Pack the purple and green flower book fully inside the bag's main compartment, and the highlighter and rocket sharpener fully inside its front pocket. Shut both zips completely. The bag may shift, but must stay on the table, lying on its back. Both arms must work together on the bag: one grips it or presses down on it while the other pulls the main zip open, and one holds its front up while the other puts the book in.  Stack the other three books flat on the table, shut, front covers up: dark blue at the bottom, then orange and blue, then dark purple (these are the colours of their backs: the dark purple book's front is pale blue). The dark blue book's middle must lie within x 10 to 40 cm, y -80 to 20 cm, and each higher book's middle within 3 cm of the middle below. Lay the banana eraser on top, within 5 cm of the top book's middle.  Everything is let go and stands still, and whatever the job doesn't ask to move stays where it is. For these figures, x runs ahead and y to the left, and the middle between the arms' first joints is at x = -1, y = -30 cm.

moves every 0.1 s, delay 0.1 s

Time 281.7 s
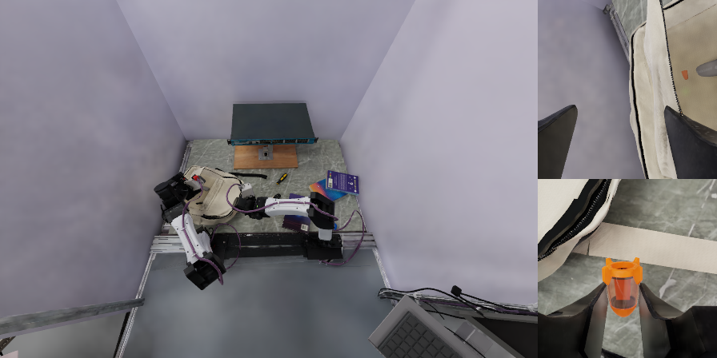C559 R476720339471573562590498544027 L397689359498538592559575471080

R460461507513474510490
R456457510513473513490
R454459515512473515490
R452461520512473516490
R451467526511473517490
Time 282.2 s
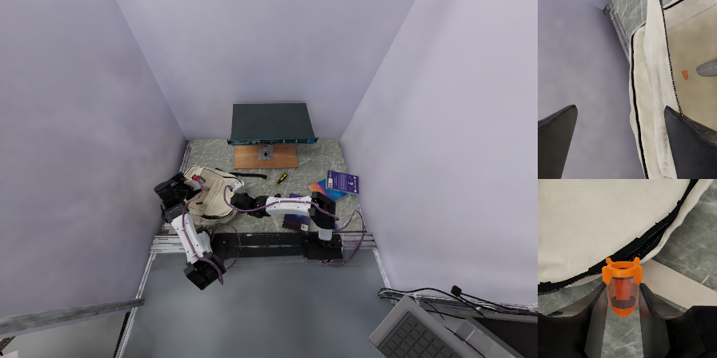C559 R465714342450565557573496568027 L397689359498538592559575471080

R448474529510472517490
R456484520508478514490
R458493519507478512490
R461495516506479511490
R460491517506479512490
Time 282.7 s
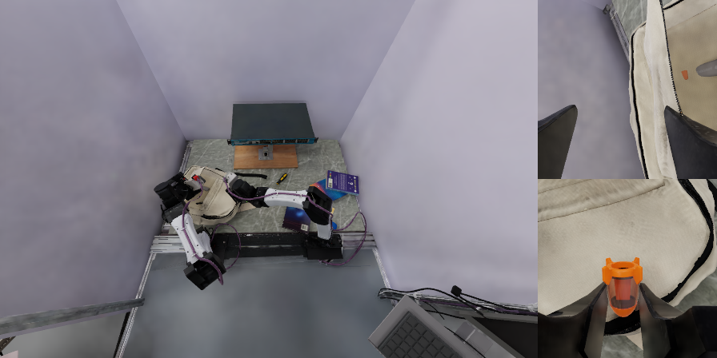C559 R453711352431555547555499583027 L397689359498538592559575471080

R468488513506484511490
R473488511505486510490
R475488508505487510490
R475488508505488510490
R477491507504489509490
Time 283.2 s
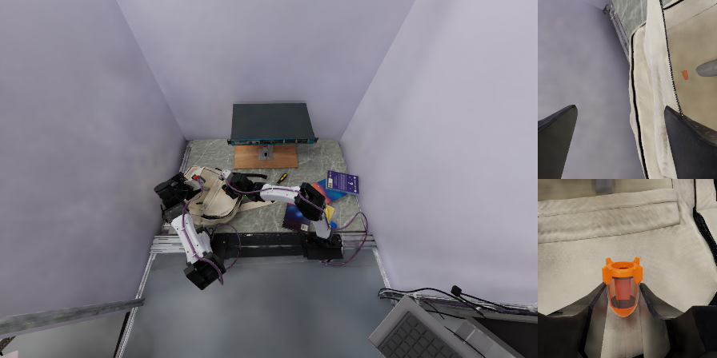C559 R445711357421550536542500591027 L397689359498538592559575471080

R481492508504491508490
R482490507504492508490
R483489506504492508490
R483489506504492508490
R483490507503493508490
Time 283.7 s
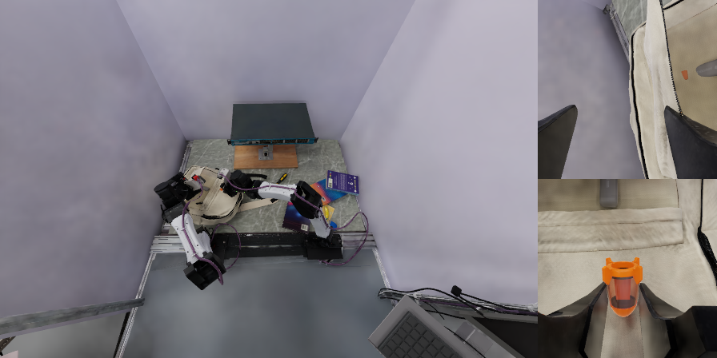C559 R441712360417547530535500594027 L397689359498538592559575471080

R486490505503494507490
R489491503503496507490
R490490500503497506490
R491490500503497506490
R491491500502497506490
